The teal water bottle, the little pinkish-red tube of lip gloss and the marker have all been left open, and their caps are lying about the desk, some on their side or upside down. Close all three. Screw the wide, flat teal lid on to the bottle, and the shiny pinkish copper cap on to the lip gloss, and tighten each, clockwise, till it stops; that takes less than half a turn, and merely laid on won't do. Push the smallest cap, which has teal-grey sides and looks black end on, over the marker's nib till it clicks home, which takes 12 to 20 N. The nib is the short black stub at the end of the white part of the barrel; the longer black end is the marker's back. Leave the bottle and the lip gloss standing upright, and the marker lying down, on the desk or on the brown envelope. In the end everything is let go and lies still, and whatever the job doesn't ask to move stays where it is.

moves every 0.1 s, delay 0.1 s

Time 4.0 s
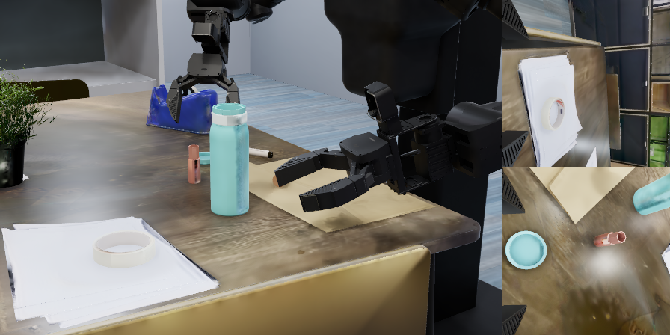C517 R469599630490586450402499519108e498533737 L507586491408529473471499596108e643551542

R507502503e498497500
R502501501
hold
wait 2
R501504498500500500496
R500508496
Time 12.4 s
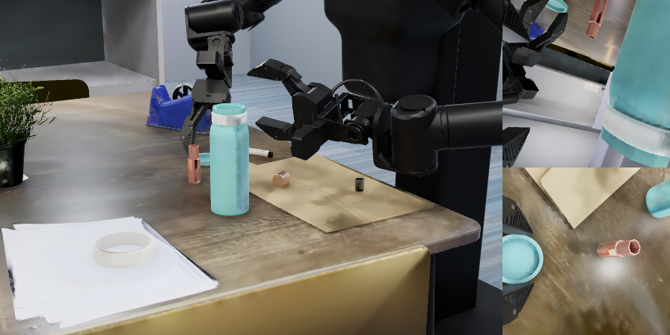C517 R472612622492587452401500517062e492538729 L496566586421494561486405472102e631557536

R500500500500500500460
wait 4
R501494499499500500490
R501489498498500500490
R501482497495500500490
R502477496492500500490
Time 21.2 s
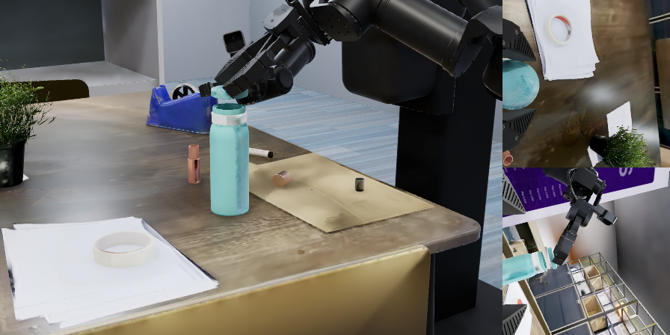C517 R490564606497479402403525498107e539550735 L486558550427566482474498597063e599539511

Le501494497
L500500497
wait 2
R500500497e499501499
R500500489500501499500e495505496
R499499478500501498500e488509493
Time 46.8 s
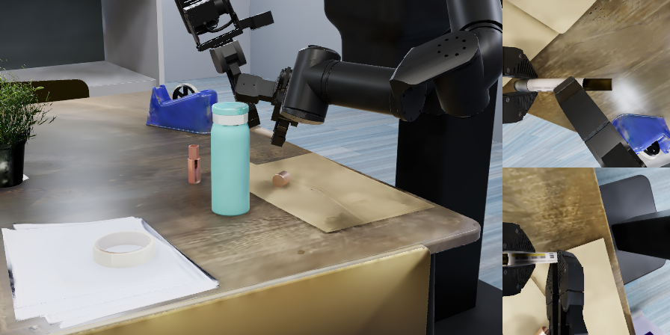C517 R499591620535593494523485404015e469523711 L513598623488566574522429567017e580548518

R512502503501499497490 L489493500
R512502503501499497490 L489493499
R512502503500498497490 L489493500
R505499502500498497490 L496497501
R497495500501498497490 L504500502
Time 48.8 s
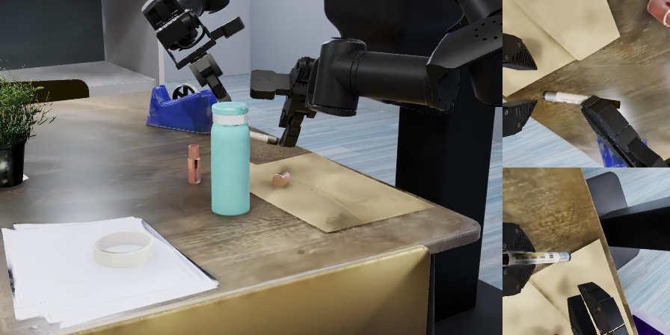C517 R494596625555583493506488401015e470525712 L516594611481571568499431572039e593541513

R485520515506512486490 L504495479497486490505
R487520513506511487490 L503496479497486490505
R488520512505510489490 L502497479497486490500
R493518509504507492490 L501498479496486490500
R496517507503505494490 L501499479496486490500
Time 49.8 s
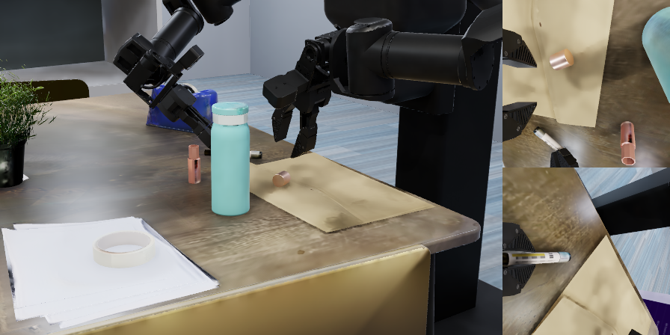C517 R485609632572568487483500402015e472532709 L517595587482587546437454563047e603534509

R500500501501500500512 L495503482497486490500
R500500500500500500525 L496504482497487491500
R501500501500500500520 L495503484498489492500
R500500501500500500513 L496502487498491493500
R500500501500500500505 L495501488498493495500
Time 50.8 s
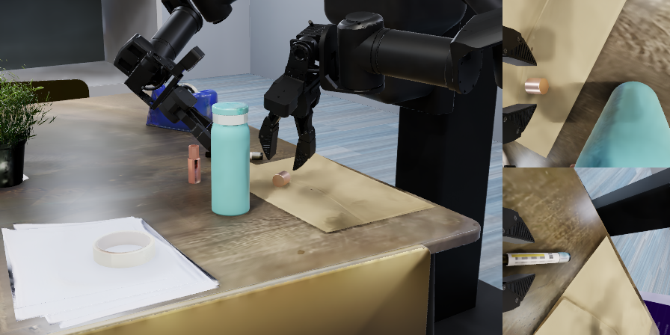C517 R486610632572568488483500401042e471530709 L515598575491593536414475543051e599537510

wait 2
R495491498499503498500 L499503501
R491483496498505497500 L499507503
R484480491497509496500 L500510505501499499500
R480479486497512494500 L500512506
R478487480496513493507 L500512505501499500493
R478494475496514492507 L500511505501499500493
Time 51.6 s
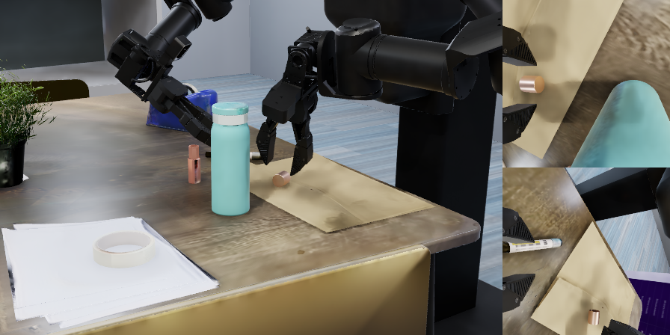C517 R479601627575560474469498405042e471529710 L513601576490593536413474542050e598539511

R481498471495514492508 L501511505501500499491
R483499472495514492505 L500512506501500499494
R484501471496514491506 L500510505500499499495
R485503471496514491500 L501508504
R487505471496513492505 L501506504
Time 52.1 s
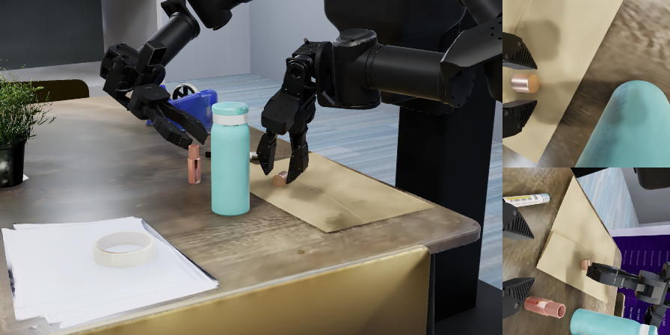C517 R469599613573546449445496417052e471535704 L513606578490593536412474541041e597542513

R487506471496513492500 L501507503
R490506474496512492500 L501505503
R493507477497510493500 L501504502
R495506484498507495500 L501503502
R497504487498506496500 L501503502e499496498
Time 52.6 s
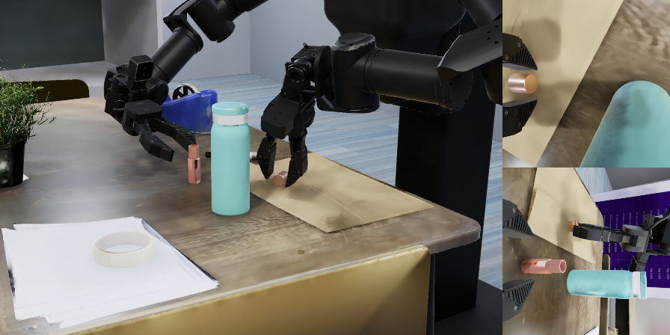C517 R463601600566533432428499430056e473542698 L512608579490593536412475541040e597543513

R498502493499503498500 L501502502501500500460e499496498
R501501498 L501501500501500500460
L501501500500500500471
L501501500500500500475
L501501500500500500475
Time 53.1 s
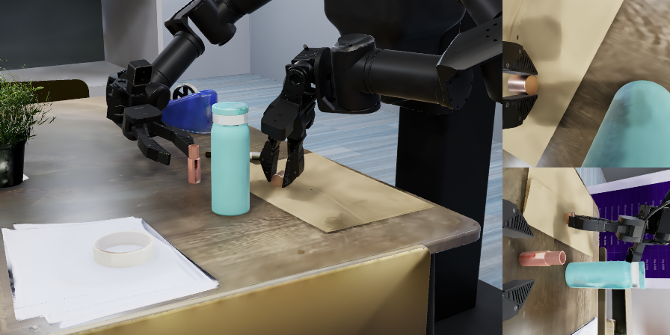C517 R463602597564531429426500433056e474543697 L512609580490592537412474541026e597542513

L501500501500500500475
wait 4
R502502497 L502493499
R504504495 L504486498499501501490
R507505493 L503480500495503505490
R508506493 L501476501492504509490
R510506492 L500478506489506513490
R511506490 L500482507486507515490
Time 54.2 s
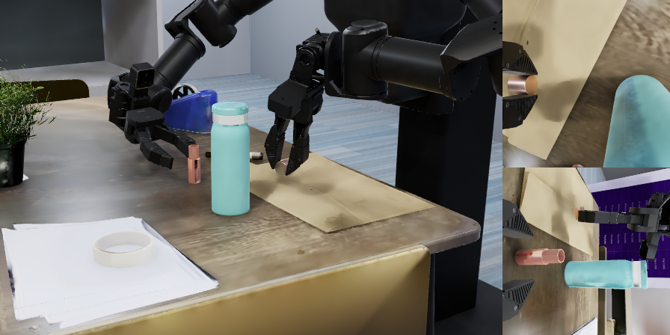C517 R465604594563531429425500433056e474544695 L514601579483594528417471547026e598540512

R510506490500500500494 L501484511486509515490
R510506491500500500494 L500485512486509515490
R510506492500499500493 L500486512486509515490
R509506492500499500495 L501487512486509515490
R507505493500500500495 L500489511486508515490
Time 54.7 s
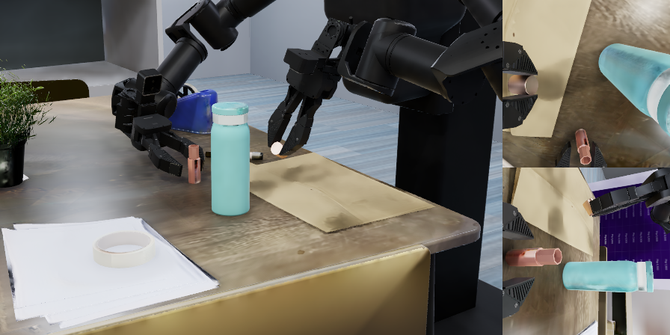C517 R469606589564530429426500433050e475546693 L512593581457590505435465567026e599543514

R507505495 L499491511486508515490
R506504496 L499492510485509514490
R506503496 L498493509485509514490
R504503497 L496493508485508515490
R504503498 L496496506485508514490
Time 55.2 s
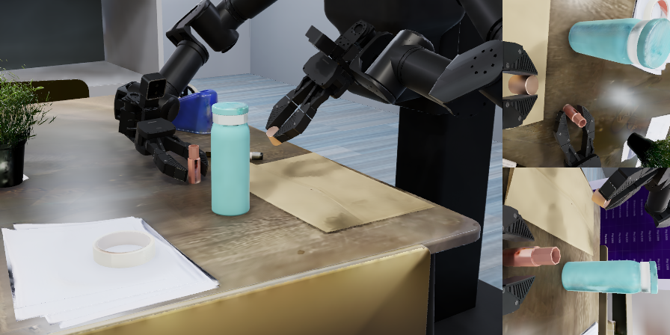C517 R471608587564530429426500433046e475547692 L509586585431572489456471585026e600549517

R503503499 L495497506485508514490
R503502499 L494496505484507515490
R502502499501500500474 L495497505485507514490e513507507
R502501500501500500474 L495497505485508514490e515505506
R501500500500500500481 L495498502487506512490
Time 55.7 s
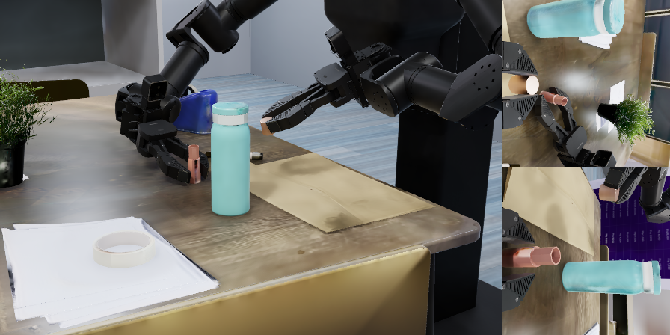C517 R472608586563531429425500433033e475548691 L506582588412545484476486596026e604552520

R500500501500500500493 L495499501488505510490
L496499501491504508490
L497500501494503506490
L498500500497501503490e505502503
R500501501500500500506 L499501499e505502503
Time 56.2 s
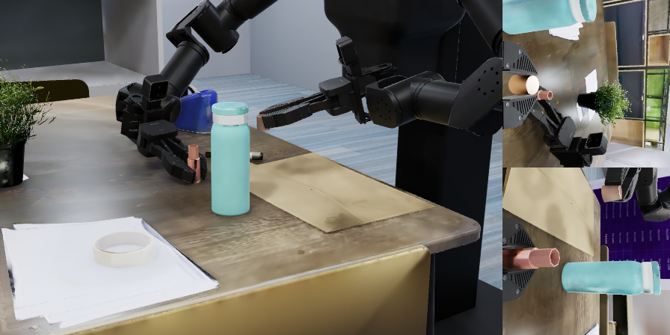C517 R472608586564531429425500433025e475548691 L504580589405528485484499599026e606552521

L499500498
L498499499
L498499499
L499499499
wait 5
R506496499500502500500
R512493499500504500500
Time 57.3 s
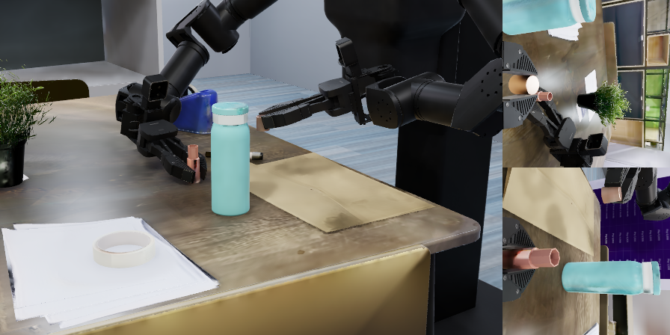C517 R472608586563531428425500434025e475547693 L504580589405528485484500599026e607553521

R521490500500507500500
R526490499500511500500
R532493501500515500500
R534496500500517499500
R535498501500517499500
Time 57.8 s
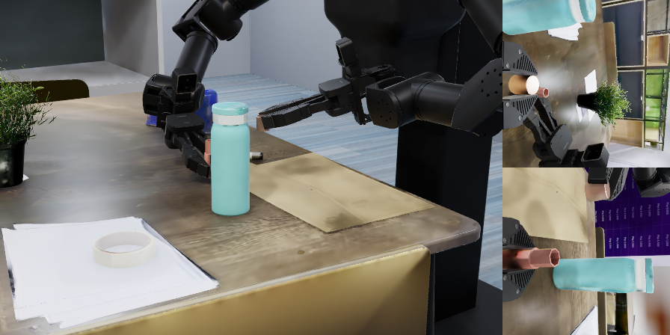C517 R482605584545531416412499453025e478542708 L504580589405528485484500599026e607553521

R531498500499518499500
R529498501499518499500 Le506502503
R526499501500518499500 Le506502503
R524498500500519499500
R522499500500519498500
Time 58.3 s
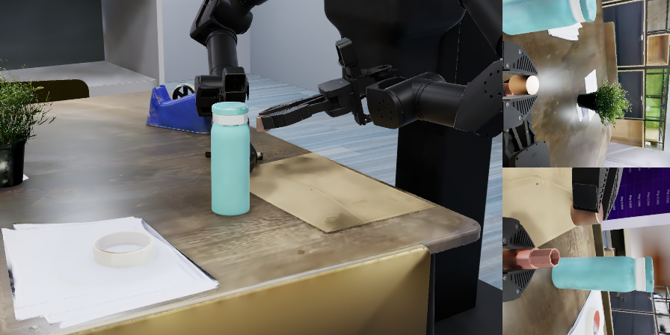C517 R493605584512531406401499487025e484541718 L504581589405528485484500599026e608553522

R522499499499518498500 L500501500
R521498498499518499500 L500502500
R519500498499516499500 L500504500
R517500497499513498500 L499504500
R511502498499509498500 L499504500
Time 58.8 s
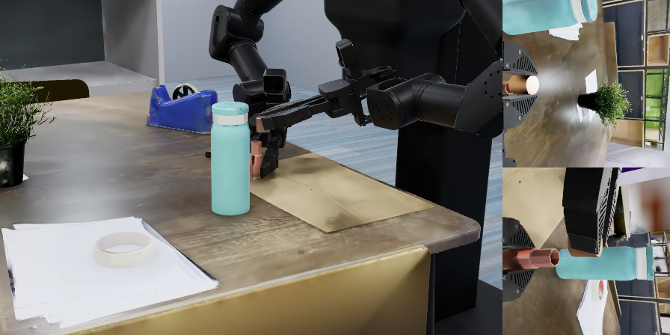C517 R500606584480531407402499521025e491549718 L504581589405528485484500599026e609553522

R508502498499505499500 L500504500
R503503499500503500500 L500504500e506503504
R502503500500503500500 L500504501e506503504
R501503500 L500503499
R502503500 L499502499
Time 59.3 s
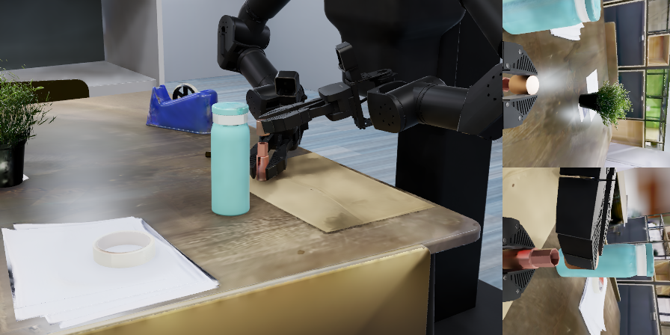C517 R503606584472529409404500529025e495554716 L504583589405528485484499599026e610554523

R501503501
R501503501
R501503501
R501503501
R501503501
R501503501
R500502501
R500502501
R501502501
R501502501
R500502501
R500502501
R501502501
R501502501 L501504500
R500502501 L501508500500500501490
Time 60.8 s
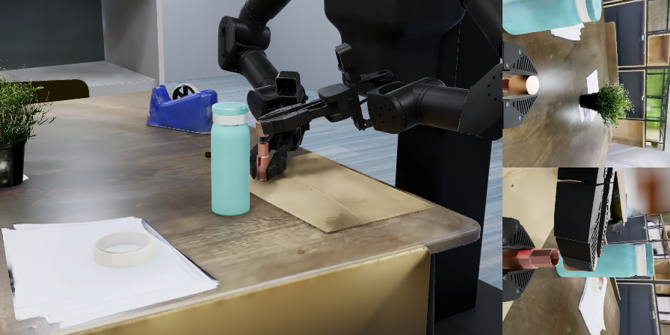C517 R503606584472529409405500530025e495554716 L504583589405527485484500599026e610554523

R500502501 L501510500
R501502501 L502510500
R501502501 L501508501
R500502501 L501508501
R500502501 L501508501
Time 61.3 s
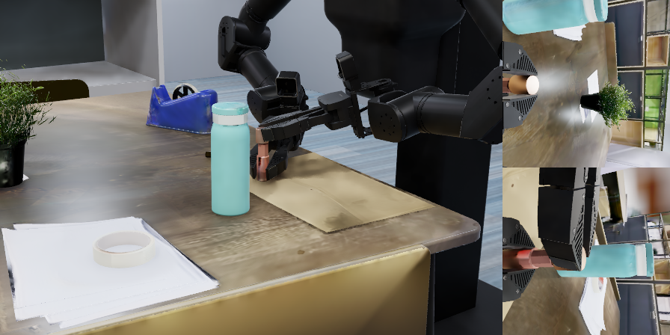C517 R503606584472529409405500530025e495554716 L504586589405526485484499599026e610555524

R501502501 L502510500
R501502501 L502509499
R501502501 L502509499
R501502501 L502509500
R501502501 L502508500
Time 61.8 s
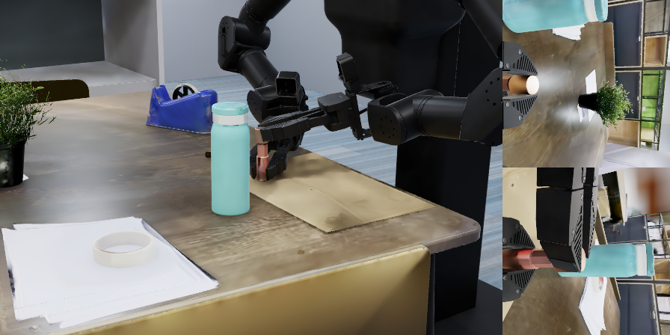C517 R503607584472529409405500530025e495554716 L503587589404525485484499599026e610556525

R501502501 L502508500
R501502501 L502508500
R501502501 L502508500
R501502501 L502507500
R501502501 L501502500
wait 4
L500504500
L500509500
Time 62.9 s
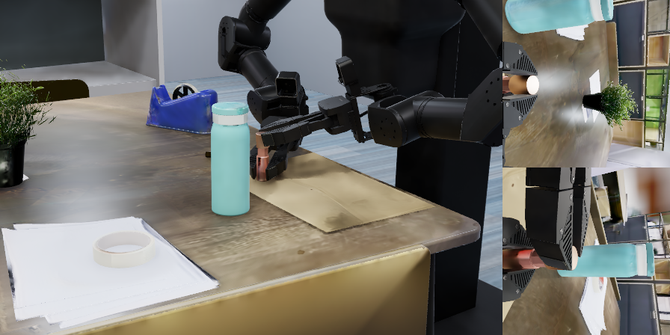C517 R503607584472529409405500530025e495554716 L504589589405527485484500599026e610556525

R500501500 L500510500
L501509500
L500506500
L500505500
R501501500501494500500 L500505500499505500490
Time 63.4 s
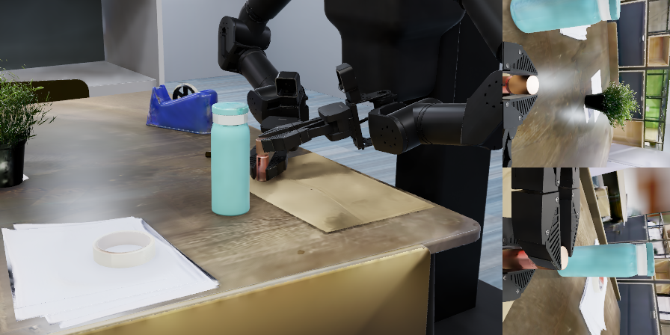C517 R503607584472529409405500530025e495554716 L504592589405526485484499599026e610556525

R503501500501488500500 L501505500499510500490
R503501500501483500500 L501504500499514499490
R503501500500481500500 L501504500499516499490
R503500500500480501500 L501504500499517499490
R503500500500480501500 L500504499499516499490
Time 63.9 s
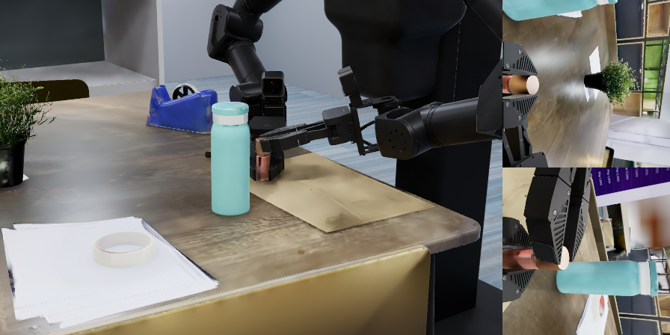C517 R504607583496530405400501505025e489548718 L504592589403525506506499600026e613548519

R503499500500480501500 L500504498499516499490
R503499500500480501500 L500505498499517499490
R502498500500480501500 L500504497499516499490
R502498499499480501500 L499504496498515500490
R501497499499481501500 L499505495498515500490
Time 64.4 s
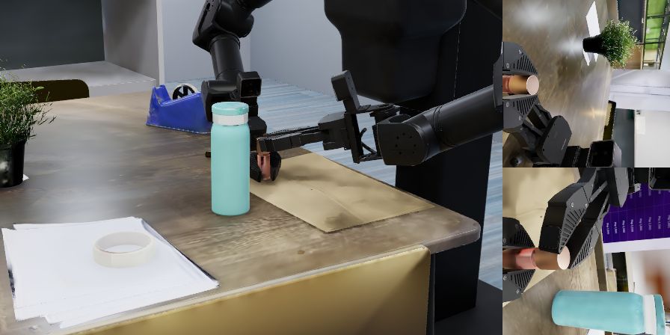C517 R507608584531531410405502468025e483543716 L504592590410525536537499593026e615538514

R500498498499481502500 L498505495499516499490
R500498498499481502500 L498505495498516499490
R500498498499481501500 L498504494498515500490e497499499
R499498498499481501500 L497503494498515500490e495502500
R498498498499481502500 L497503494499515500490
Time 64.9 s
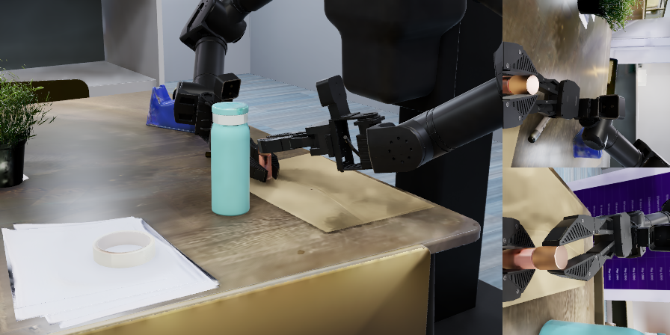C517 R509608586561530427423502437025e479545706 L505593591426526562564499577026e613536512

R497498498499481502500 L496502495499515501490
R497498498499482502500 L496501495499515501490
R497498498499482502500 L496501495499515500490
R498498499499481501500 L496501495499515500490
R497498498498481501500 L496501495499515501490
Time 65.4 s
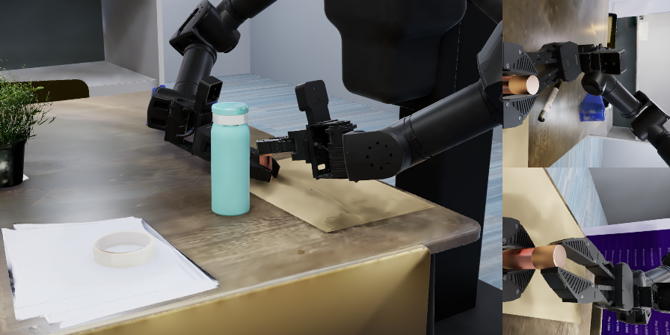C517 R510608587583530453450502413025e476548691 L505593591448526581584498554026e605538512

R497498498498481502500 L496501495499515501490
R497499498499481502500 L496501495499515501490
R497498499499481502500 L496501496499515501490
R498498498499485501500 L496501496499512500490
R497499497498489501500 L495501496499509500490
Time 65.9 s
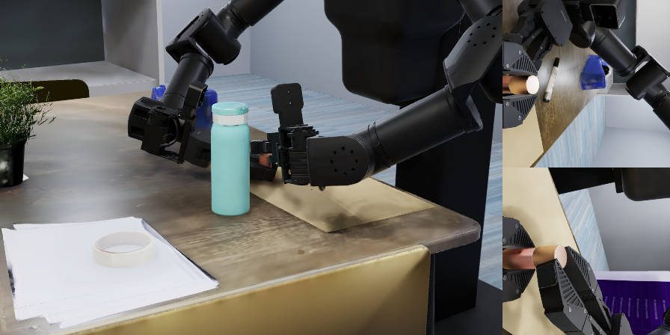C517 R511608589594530484483502402025e477551670 L506593590473525593596499528026e593542513

R498498497498495501500 L496500497499504501490
R498498497e497496495 L497500497
R498498497 L498500498
R499499498 L498500498
R499499499 L498500498
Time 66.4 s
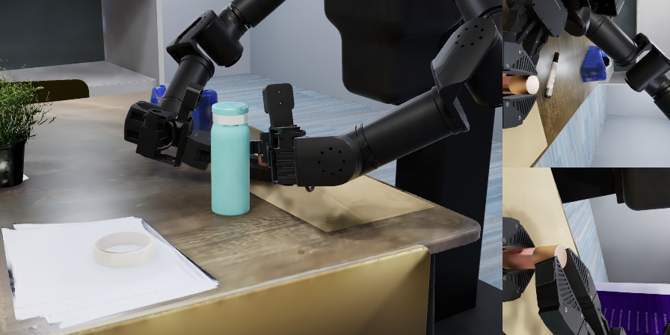C517 R510608589595529490489501401025e479551662 L505594590479526594598499522026e589543514

R499498499 L498500498
R499498499 L498500499
hold
hold
hold
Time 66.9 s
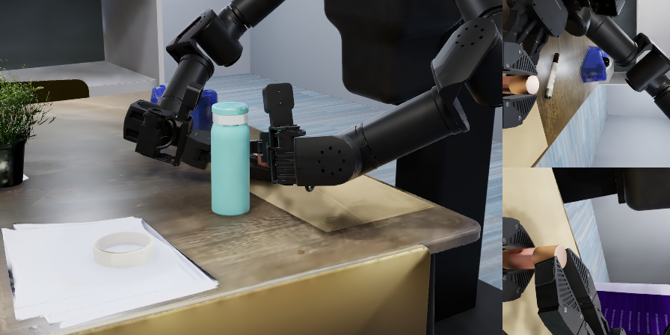C517 R510608588595530490489501401025e479551662 L505593590479526594597500522026e589543514

hold
R501499499500500500524 L500501499500500500504
R501500499500500500524
R500500500500500500518 L500500500500500500490
R499501500500500500507
L501500501500500499504
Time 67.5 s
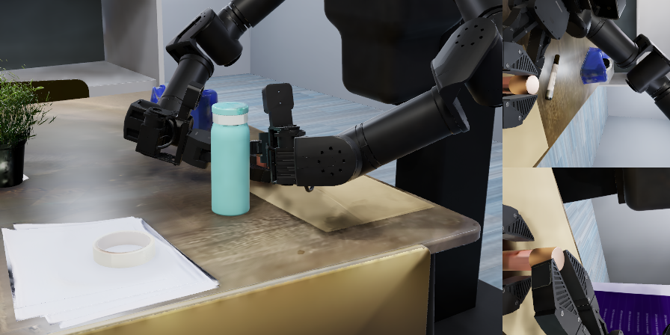C517 R510607588595530490490500401047e479551662 L504594589478526594597500523026e589543514

hold
L501500501500500500490
hold
L501500500500500500515
L501500501500501500515
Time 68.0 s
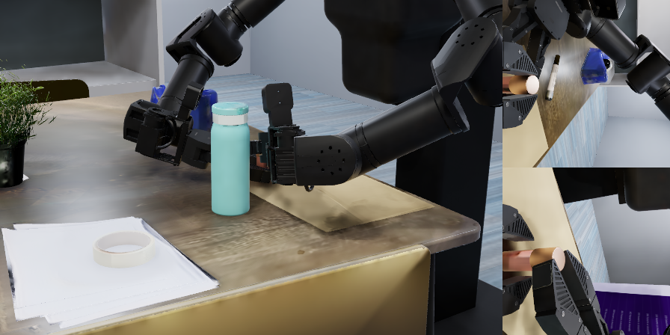C517 R510608588595530490490500401047e479551662 L504594589478526594597500523026e589543513

L501500501500501500512
L500500501500500500505
hold
hold
hold
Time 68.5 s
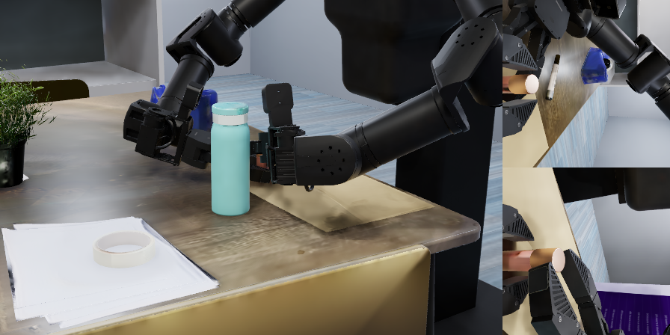C517 R510608588595530490490500401047e478551663 L504594589478526594597500523039e590542513

hold
R497499500500503500500 L501497498500498500500
R494498500500506500500 L502494495500496500500
R487496504501510500500 L503490491500493500500
R483495505501513500500 L504486488500491500500
R480493510501515501500 L507483485501491500505
R479491512500516500500 L508481483501491500505
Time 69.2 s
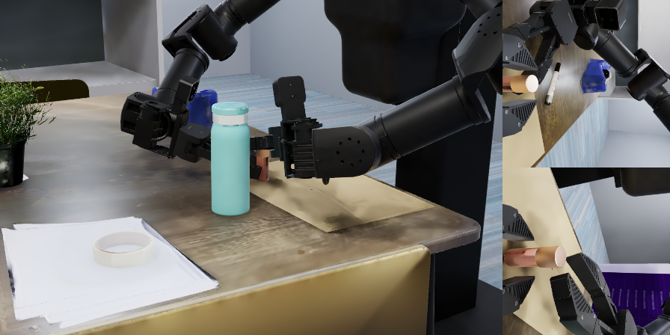C517 R504605588592530474473500404047e475548673 L506590585468527591594499534040e597538511

R479488516500514500507 L510483482500492500509
R481486516501512500507e492481538 L511484483500493501507
R485484514501509500509e493480532 L510486485500494501509
R488485513501507500506 L509488488500495500507
R493489509500505500505 L505491492501497500506
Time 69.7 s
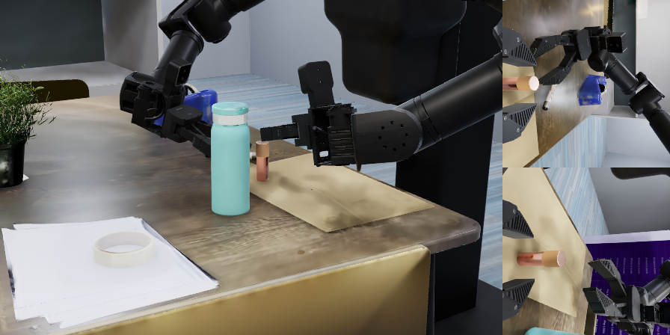C517 R495598594584530454452500412056e471541692 L511583576456527586589499546051e610529509

R495493507500503500500 L503494494
R498497503 L501497497
L500498498
L499498499
L499498499
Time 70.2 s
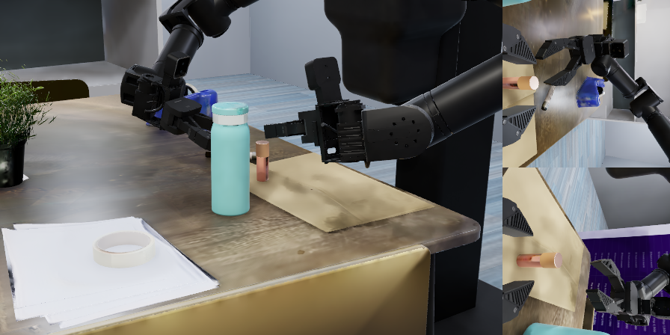C517 R493596596582530451449500414059e470538697 L513581574455527585588499547055e612527508

L499498499
hold
hold
hold
hold
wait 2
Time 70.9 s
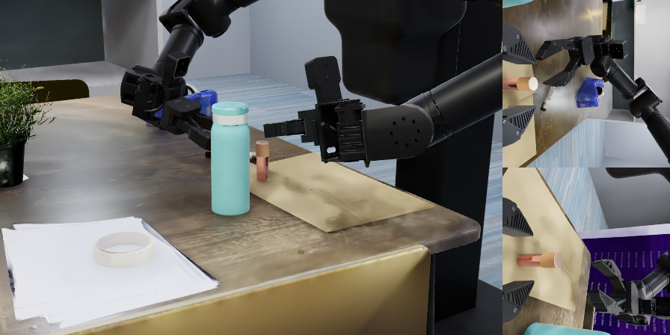C517 R493596596582530451449500414059e470538697 L512580574455527585588499547055e612527508

hold
hold
hold
hold
hold
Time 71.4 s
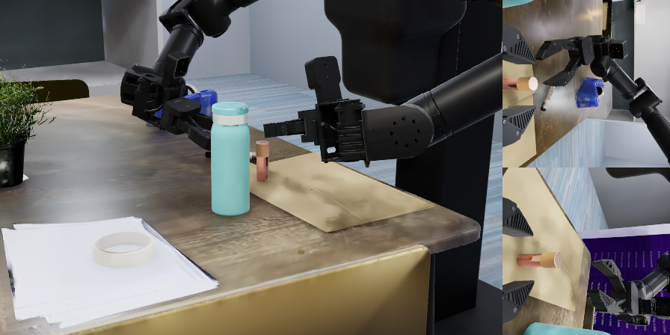C517 R493596596582530451449500414059e470538697 L512580574455526585588499547055e613527508

hold
hold
hold
hold
hold
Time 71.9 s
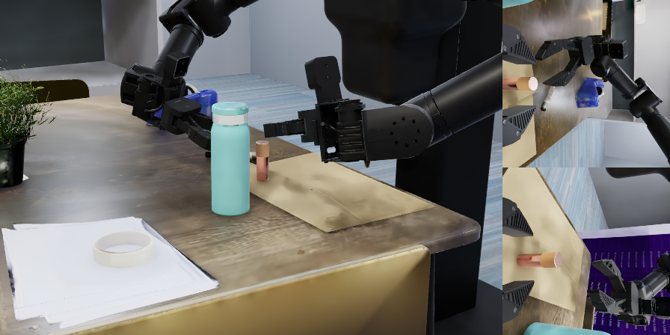C517 R493596596582530451449500414059e470538697 L512580574455526585588499547055e613527508

done
